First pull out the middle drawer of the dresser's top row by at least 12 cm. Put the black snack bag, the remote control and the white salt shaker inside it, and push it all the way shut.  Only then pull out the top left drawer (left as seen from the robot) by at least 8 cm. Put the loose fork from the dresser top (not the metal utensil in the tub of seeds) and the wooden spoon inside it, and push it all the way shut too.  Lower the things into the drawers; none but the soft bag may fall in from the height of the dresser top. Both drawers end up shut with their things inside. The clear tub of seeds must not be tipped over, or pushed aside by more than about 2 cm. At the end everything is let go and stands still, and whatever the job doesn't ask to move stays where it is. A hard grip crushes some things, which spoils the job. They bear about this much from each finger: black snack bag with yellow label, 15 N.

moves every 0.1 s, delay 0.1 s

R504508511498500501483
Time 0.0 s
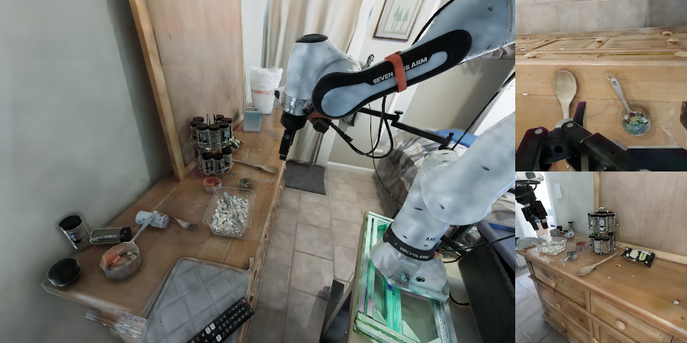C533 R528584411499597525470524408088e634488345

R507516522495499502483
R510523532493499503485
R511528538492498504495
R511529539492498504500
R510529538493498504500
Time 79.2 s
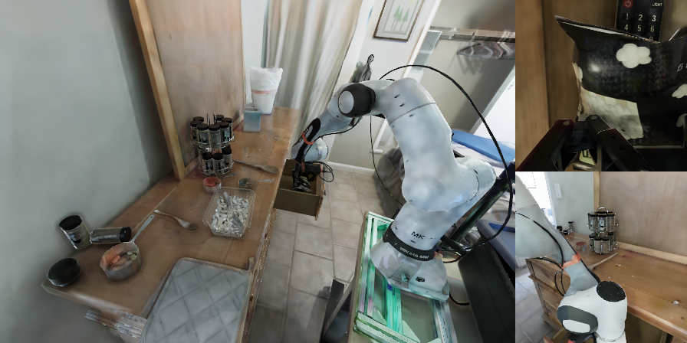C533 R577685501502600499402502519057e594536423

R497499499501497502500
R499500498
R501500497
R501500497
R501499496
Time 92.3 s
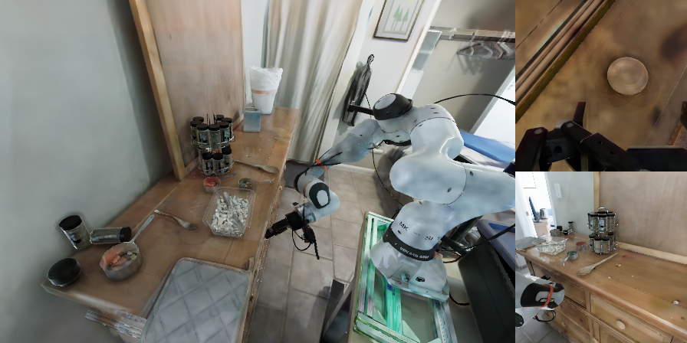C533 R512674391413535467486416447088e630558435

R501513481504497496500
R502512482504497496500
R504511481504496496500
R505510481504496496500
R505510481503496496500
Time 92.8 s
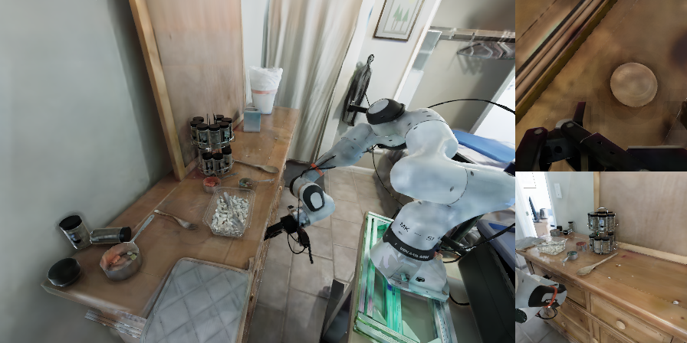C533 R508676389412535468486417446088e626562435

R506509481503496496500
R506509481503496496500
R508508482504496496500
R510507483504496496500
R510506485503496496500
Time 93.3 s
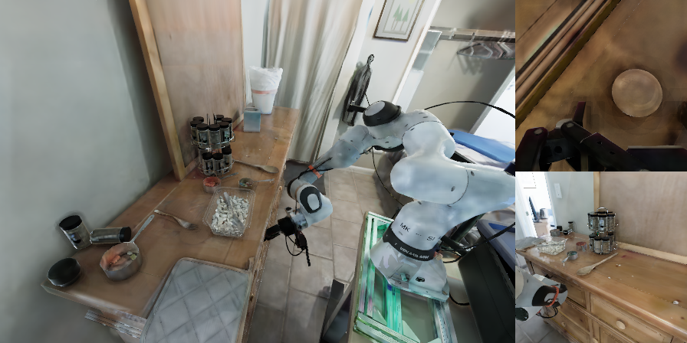C533 R506678388412536468486417446088e624564435

R511505486503496496500
R511504486503496497500
R511504486503496497500
R510504487503497497500
R510502489502497497500
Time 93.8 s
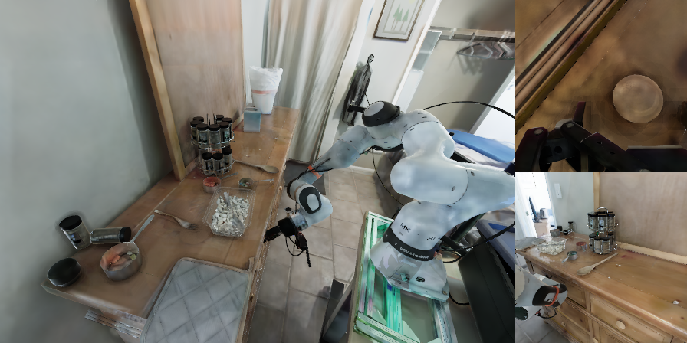C533 R507679386414538467485418444088e623564436

R508500492
R507498496
R505498500
R503498502
R503498503
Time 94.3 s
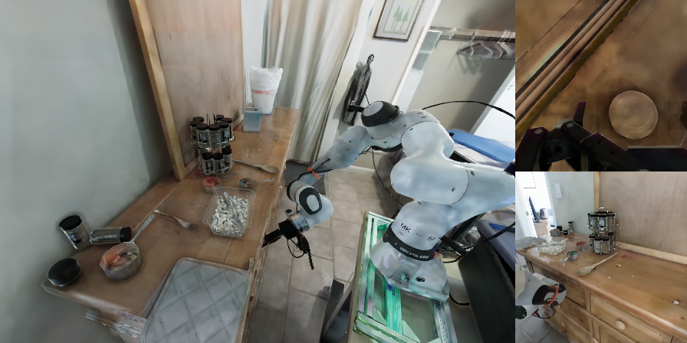C533 R508679384415540465485419443088e623564436

R503498503
R502498502
R502498502
hold
hold
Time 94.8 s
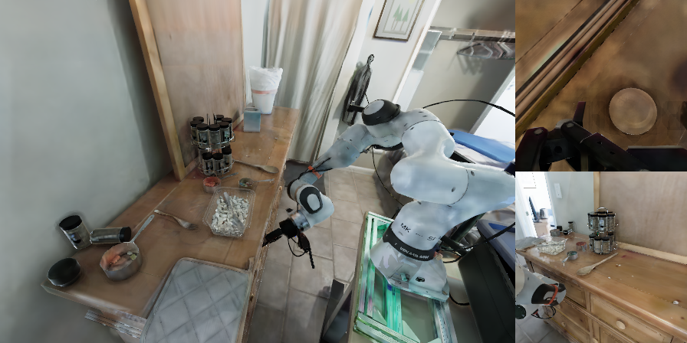C533 R509679384415540466485419443088e623563435

hold
hold
hold
R498500500499501501460
R498500500499501501460
R498500500499501501460
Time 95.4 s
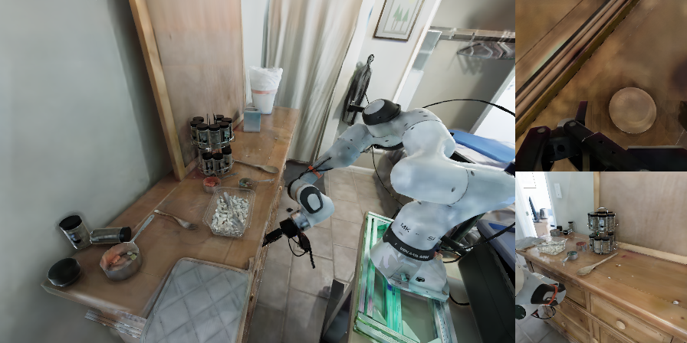C533 R509679384415540466485419443076e623562435

R499500500499501501460
R499500499499500500462
R499500499500500500472
R499500499500500500481
R499501499500500500483
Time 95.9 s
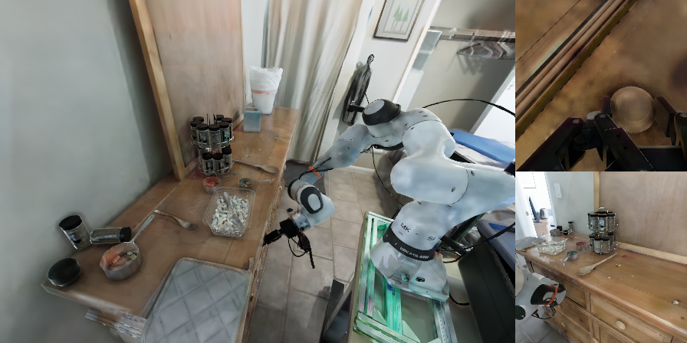C533 R509679385415540466485419443045e623562435

R499501499500500500483
R499501499500500500483
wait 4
R512501496499497498490
R525501492499493495490
R538501489498490493490
R550501486498487490490
R558501483498485489490
R563501482499484487490
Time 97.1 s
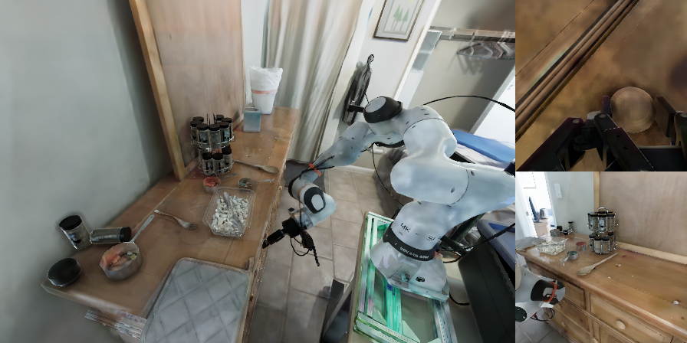C533 R514679383418541460486418444045e623558435

R564501481499484487490
R564501481499484486490
R562501482499484487490
R557501483499485487490
R549501485499487489490
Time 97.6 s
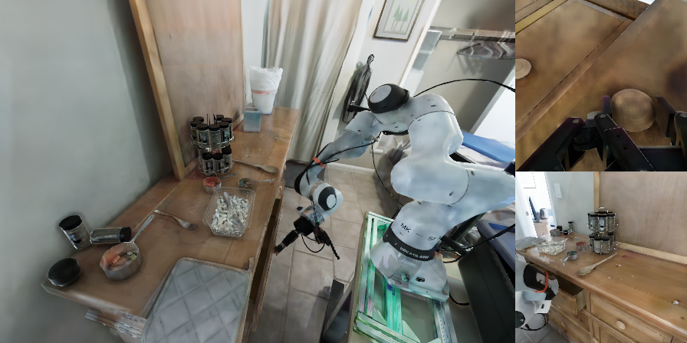C533 R532679379430548446487418445045e623546432

R543501486500488490490
R537501488500490491490
R533501489500491492490
R530501489500491493490
R527501490500492493490
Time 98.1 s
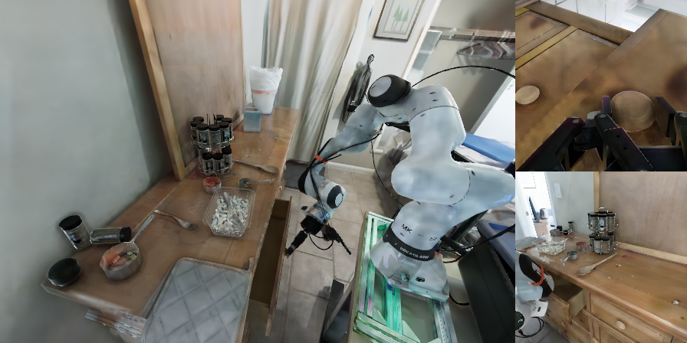C533 R541679376438551441486418444045e619538430

R524501491500493494490
R523501491500493494490
R523501491500493494490
R524501491500493494490
R521501491501494495490
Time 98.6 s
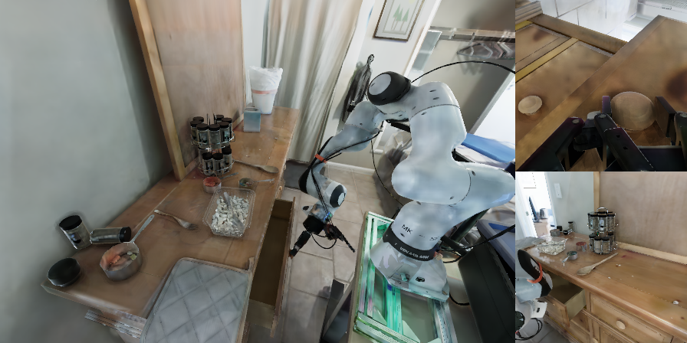C533 R544679376441552438485418445045e617536429

R519501492501494496490
R517501492501495496490
R515501493501495496490
R515501493501495497490
R514501493501495497490
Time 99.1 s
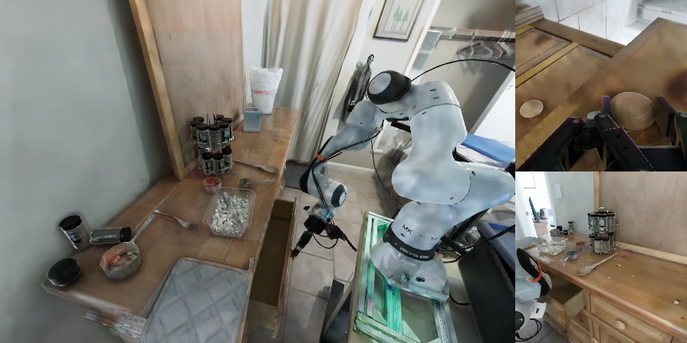C533 R546679375443553438485418444045e617535428

R513501493501496497490
R510501494501497498490
R506501495501497498490
R502501496
R501501496
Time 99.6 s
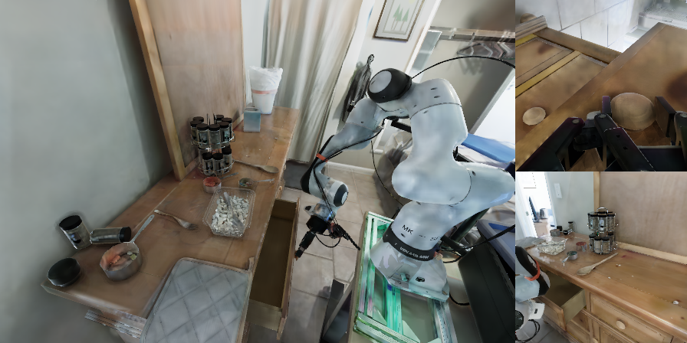C533 R549679374446555436485419444045e616533427

R501501496
R501501496
R501501496
R501501496
R501501496
R501501496
R501501496
R501501496
R501501496500500501523
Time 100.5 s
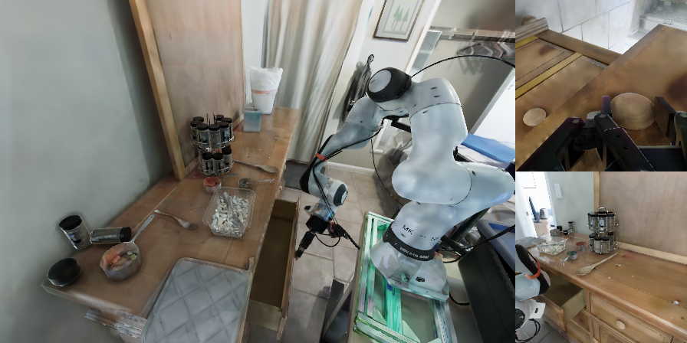C533 R549679374447555436485419443045e615532427

R501501496500500501523
R501501496500500501523
R496501504501501501515
R491502512501502502506
R490502513502502502500
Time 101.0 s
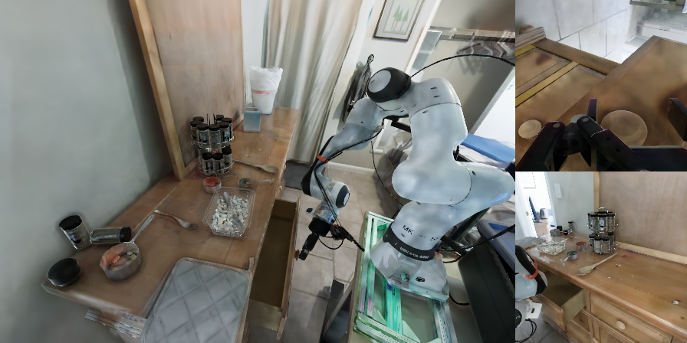C533 R551679371449555434485419444069e615532427

R491501512501502502500
R492500508
R494500504
R496499500
R497499499
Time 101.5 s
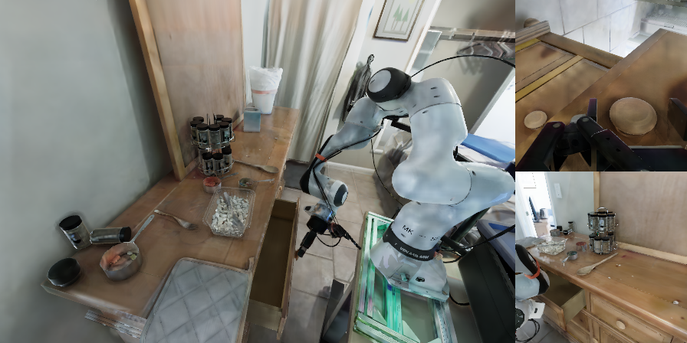C533 R550679374448556436485420442069e615532427

R498499498
R505481508499499496500
R512463518499497491500
R515451524499494484500
R518443524501491477500
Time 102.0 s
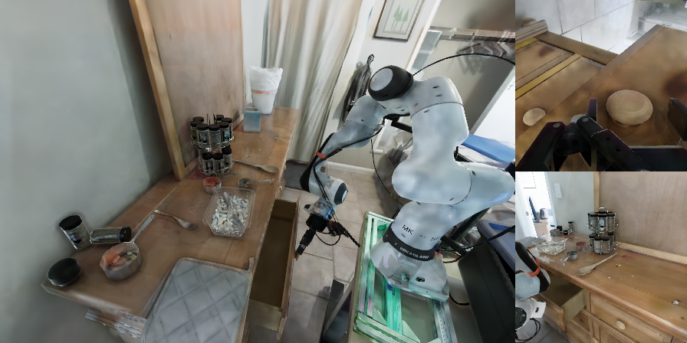C533 R549675378449556434483419444069e614526422

R518443519502489472500
R516445512502488469500
R513447509503488468500
R511450509503489468500
R506450513504491469500
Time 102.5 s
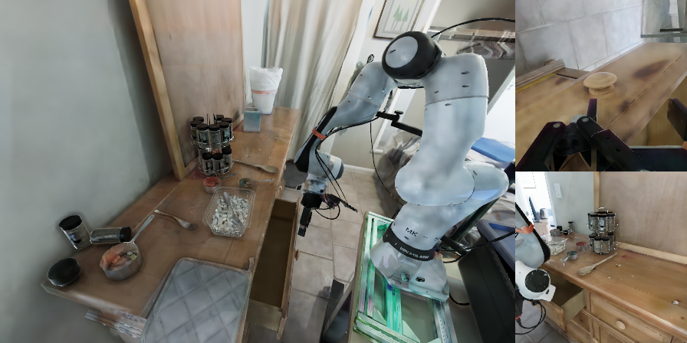C533 R551658384479567429466427441069e605506403

R501449517504492470500
R491443521507494472500
R484437524509496473500
R473434524512499479500
R465432523515502485500
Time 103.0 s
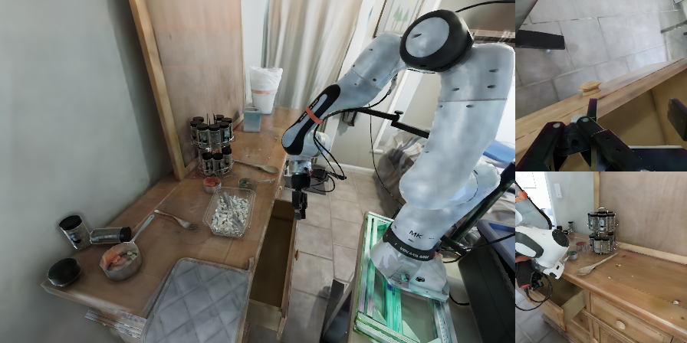C533 R546640391507574433451444433069e602497387

R457435519517504491500
R453437515518505495500
R454446509517505496500
R456453504516504497500
R460462500514504497500
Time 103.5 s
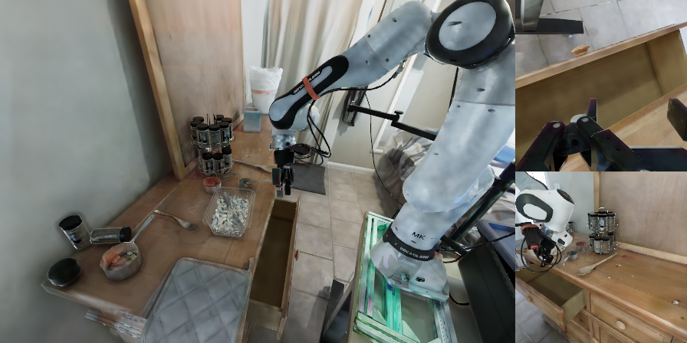C533 R528620397507586449446460426069e602492375

R462467498512504497500
R461472498512504498500
R460474498512504498500
R457477497512504499500
R455479495513504500500
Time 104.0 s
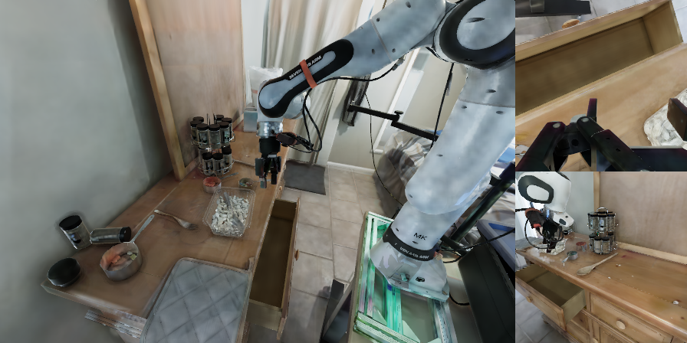C533 R513610396506591460443470424069e601491371

R453482493513503501500
R452484492513503502500
R450487490514503503500
R449490488514503504500
R449493485515503506500
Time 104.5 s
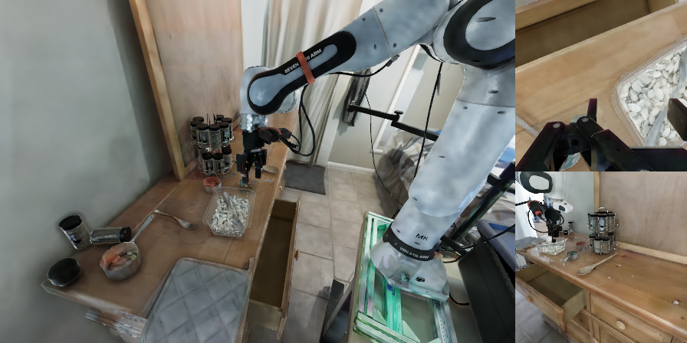C533 R497604393501597474442480421069e599491369

R450495483516502507500
R451498480517501509500
R452499478517500511500
R454501475518499513500
R456502473518498514500
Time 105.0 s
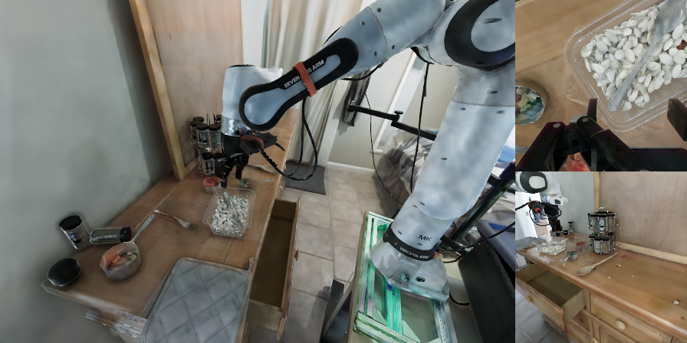C533 R481604387491599493445489417069e595492368

R460503471517497515500
R462503468516497515500
R463502468515496516500
R464502468515495517500
R475501477510496512500
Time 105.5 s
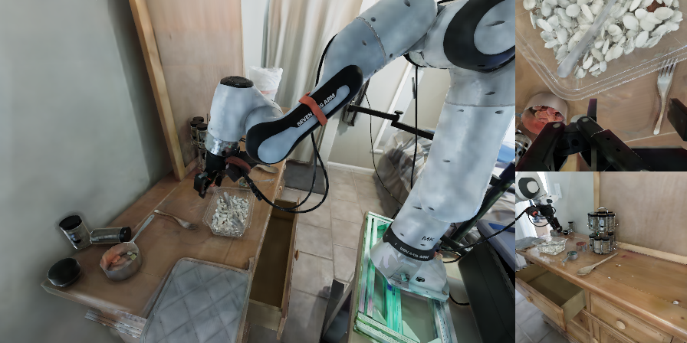C533 R464605376471594515452499412069e590494366

R478504478508497512500
R479504480507497512500
R479504480507497512500
R485504482504497509500
R489505484502498507500
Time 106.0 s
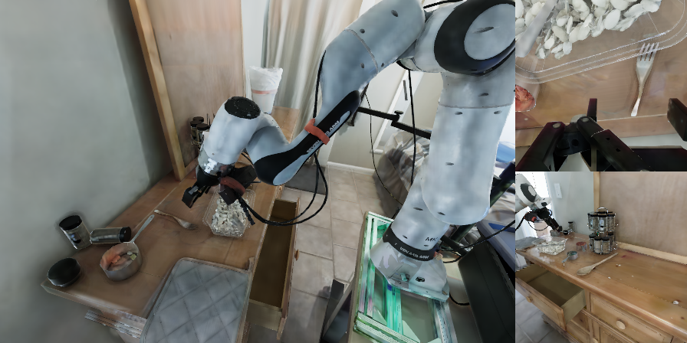C533 R458608370459588522457502410069e586496365

R490505487501499507500
R491505488501499507500
R491505488501499506500
R492505488500499505500
R492504488500499505500
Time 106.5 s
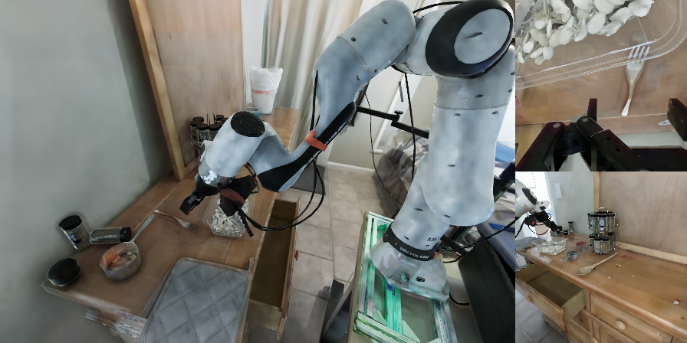C533 R456611367454586523458502409069e583497365

R491503489500499506500
R491502489500499506500
R491500491500499504500
R492497492500500503500
R492495493500500503500
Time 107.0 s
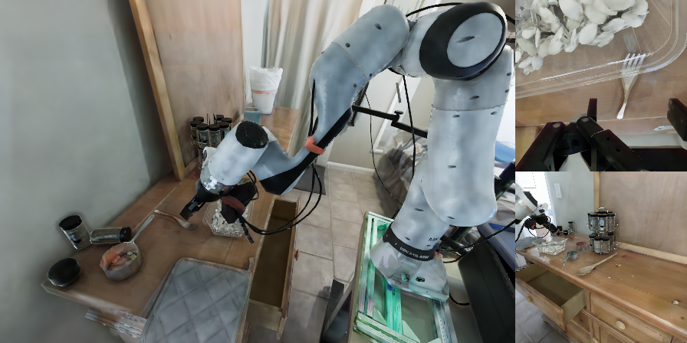C533 R456614366451584523460501409069e582498365

R492494493500500503500
R493495494500500503500
R493495494
R494496494
R496497496
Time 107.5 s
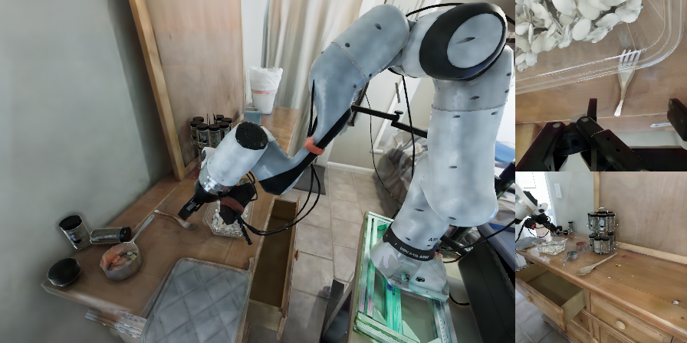C533 R454613365450583523459501409069e581498364

R498499498
hold
hold
hold
hold
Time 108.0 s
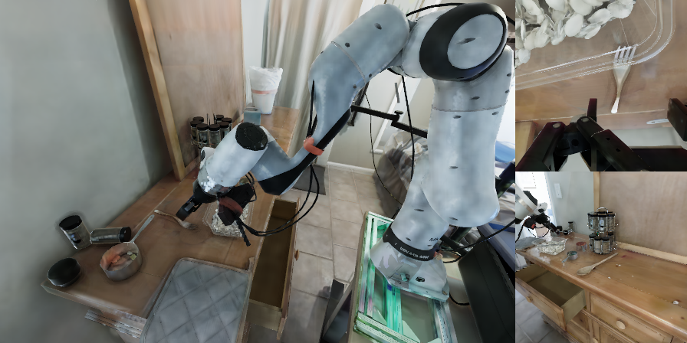C533 R454613364449583523459500409069e580499364

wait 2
R493511504500501500464
R486523507500502500464
R487523506500502500467
R484527506499502500476
R483526506499502500486
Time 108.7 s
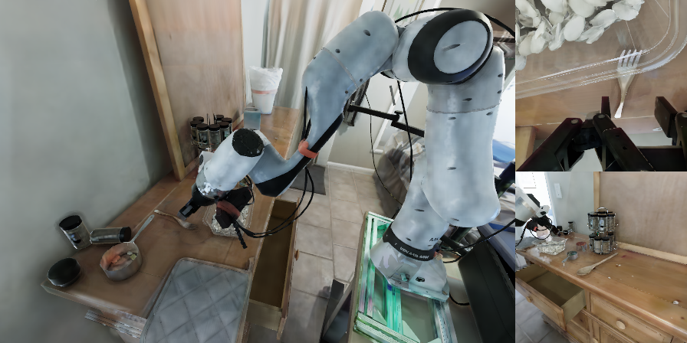C533 R451619366449583524458500409038e577502365

R482523506500502500495
R485516504
R486514503
R488511503
R490510503
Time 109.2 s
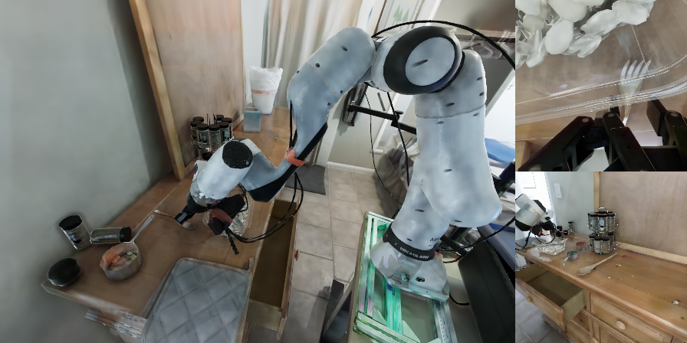C533 R447626368450583524457500410033e570507367

R491509503
R492508503
R492507503
R492507503
R492507502
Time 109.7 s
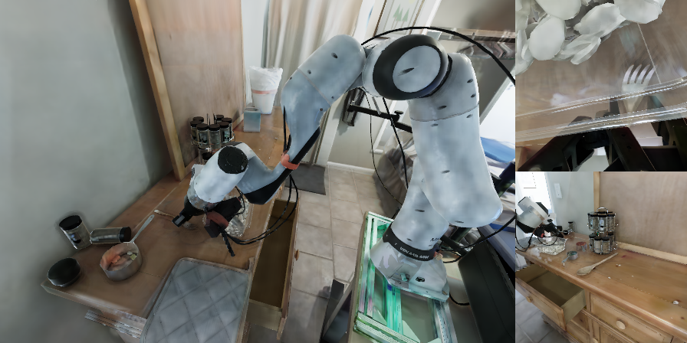C533 R445629369450583525456501410033e567510368

R494504501
R496502500
R497501500
hold
hold
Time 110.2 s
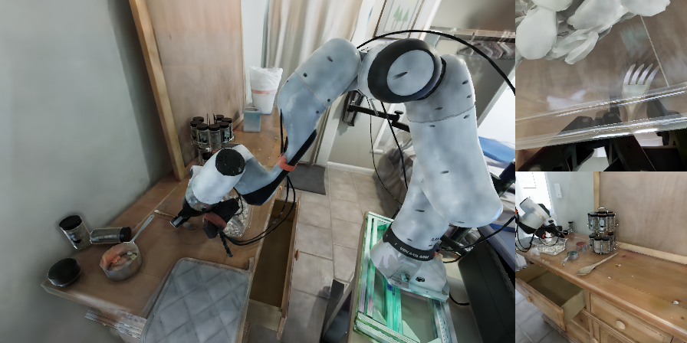C533 R443630370450583525456501410033e566511368

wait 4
R501501500499500500468
R501501500499500500468
R501501500500500500471
R501501501500500500480
R502501501500500500482
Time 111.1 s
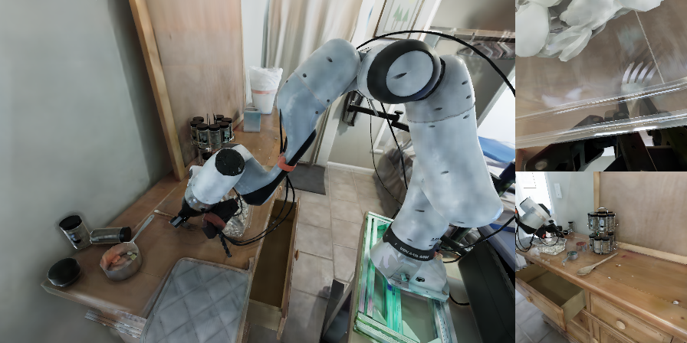C533 R443630369449583524457500410018e566511368

R502501501500500499482
R502501501500500499482
R502501501
R502501501
R502501501
R502501501
R503478495500501499490
R504456489500502498490
R504437476500504496490
R505423466501506494490
R514427459501507493490
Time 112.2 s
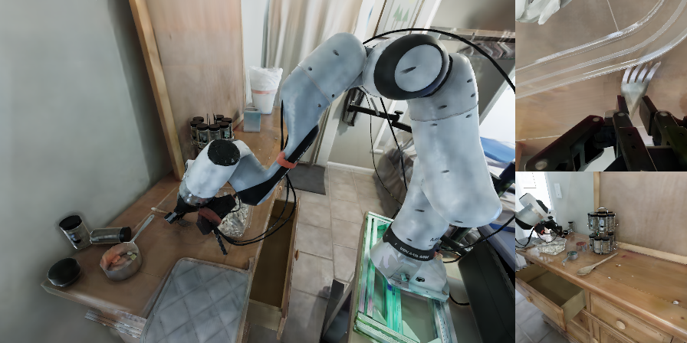C533 R441620364453585524453498412018e569508366

R520438456501506492490
R527454461501505492490
R532467465501504492490
R537476469501503492490
R542480471501502492490
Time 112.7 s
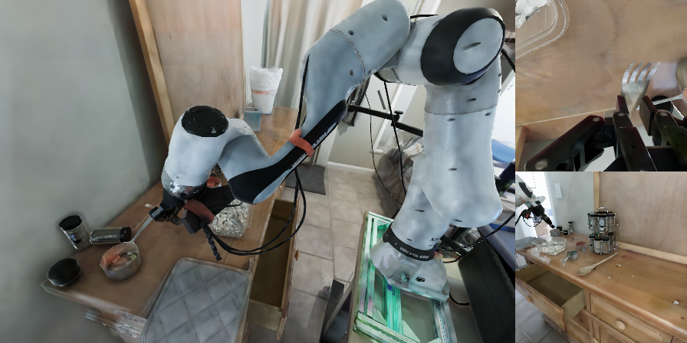C533 R447605348462589525446501416018e577500360

R547483473501501492490
R550484475501501492490
R553485477501500493490
R555486478501500493490
R556488481501500493490
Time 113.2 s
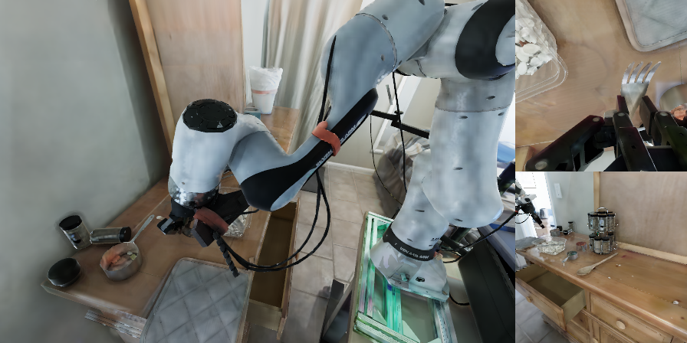C533 R461603338471593523445503416018e584496356

R557489482501500493490
R558490484501501493490
R558491485501501493490
R559492486501501493490
R559493488501501493490
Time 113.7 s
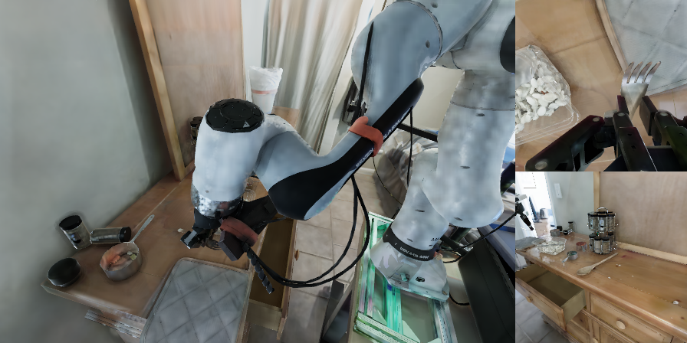C533 R477604330480596520445505417018e594492352

R559494490501501493490
R559495492501501493490
R559496494501502493490
R559497495500502493490
R560498498500503492490
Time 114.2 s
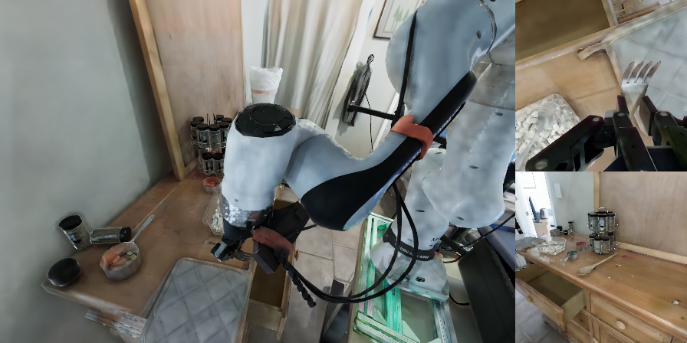C533 R495606324489598517443508418018e604489348

R560499500500504492490
R559500503500505491490
R558501506500505491490
R557503509500506490490
R556505512500507490490
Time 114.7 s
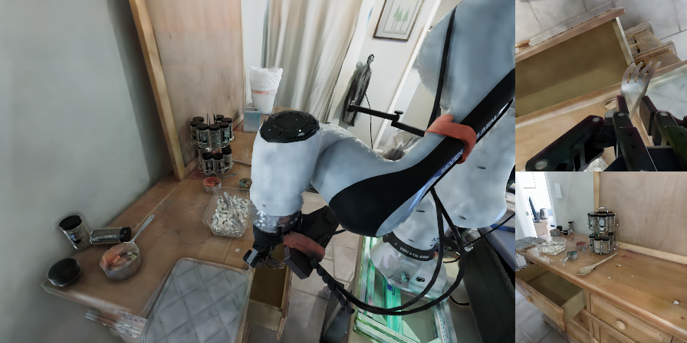C533 R513609324503599514439513422018e613488345

R554508516500508490490
R552510518500508490490
R548513522501508491490
R545516524501508492490
R536522525501507495490
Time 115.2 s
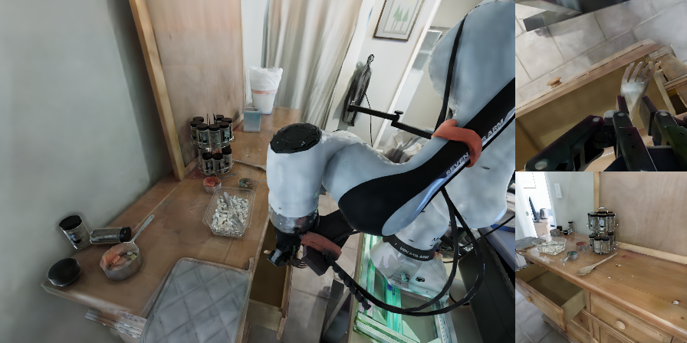C533 R529616329517598512433520429018e617487345

R528526527502506497490
R513531526502503503490
R502536524503501506490
R495539523503498508490
R491540521504497509490
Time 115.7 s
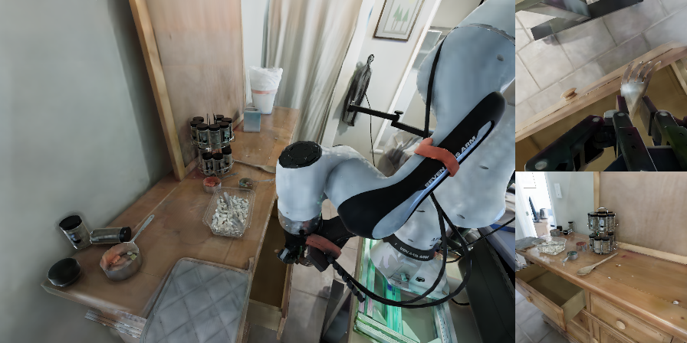C533 R534628338516598512430520431018e614487346

R489539518503496509490
R488536515503496509490
R487534512503496509490
R485533511503495510490
R484533510502495510490
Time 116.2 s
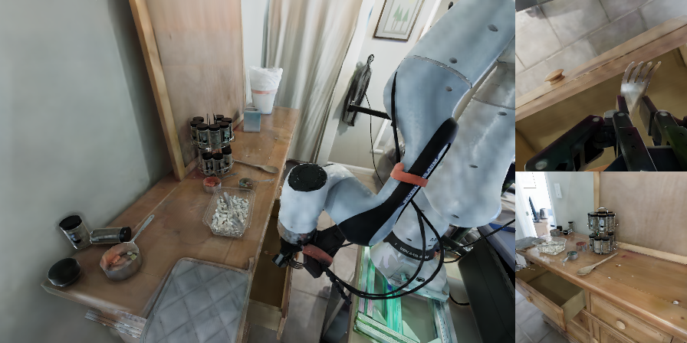C533 R529641344503598517434515427018e602489351

R484533509502495510490
R483532507502496510490
R480530506502496510490
R477528503502496511490
R475527501502496512490
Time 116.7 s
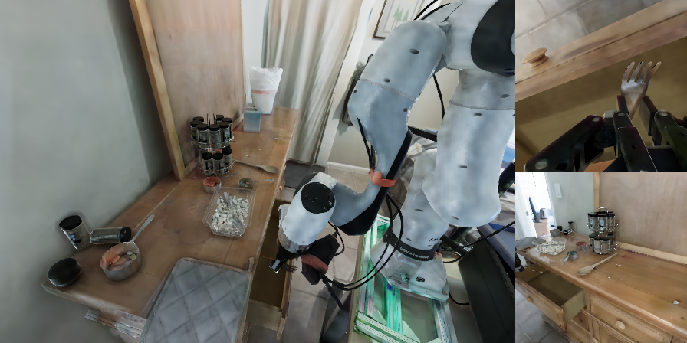C533 R524652349489597521438510422018e588494358

R474528500503496513490
R473529499503497514490
R472530498503497514490
R472532499503498514490
R473533501503499512490
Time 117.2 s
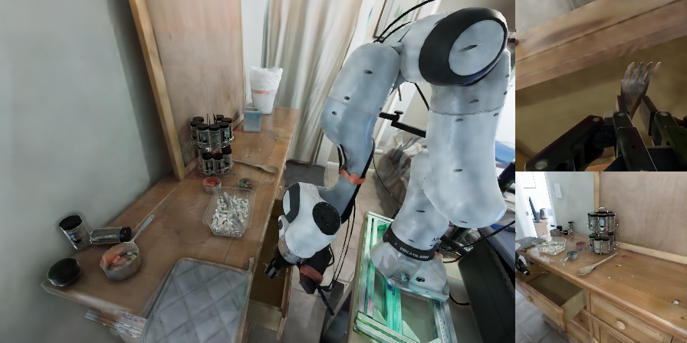C533 R518663350473593524442504419018e575502361

R475535500503499511490
R480525498502500508490
R484523496500500505490
R486520494e482520513
R487518495499500502490e484519515
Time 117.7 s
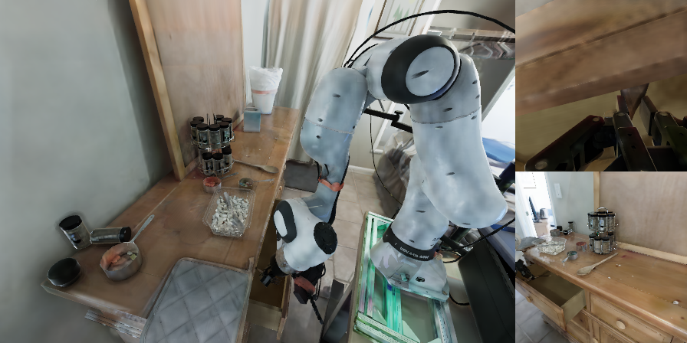C533 R515674351468591526442503419018e565511362

R489513495
R491511497499500500490
R492509498499500499490
R492508497e494510513
R493507497499499498490e495510514
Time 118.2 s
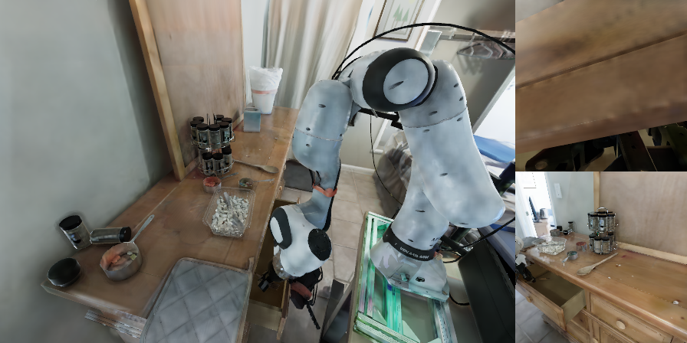C533 R514680351470592525441502419018e561516366

R494507498499499497490
R495507499500500497490
R495506498500500497490
R494503496
R494500496
